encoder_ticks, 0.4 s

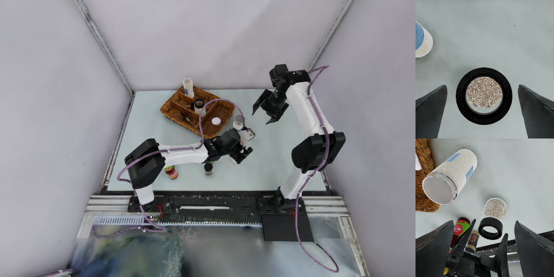R joints 9 106 112 -82 -2 45, 358 -222 224, 25 7 -97, -57 -80 -20, 70. L joints -61 106 68 2 -3 -2, 248 -129 109, 44 -69 -58, -85 -53 0, 83. Camera -119 10 848, 50 3 -87, 1 -100 -2
2145,3250,3320,1117,2026,2565,70,1350,3253,2820,2071,2018,2031,83

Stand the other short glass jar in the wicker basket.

2145,3250,3320,1117,2026,2565,70,1349,3265,2816,2089,2022,2033,84
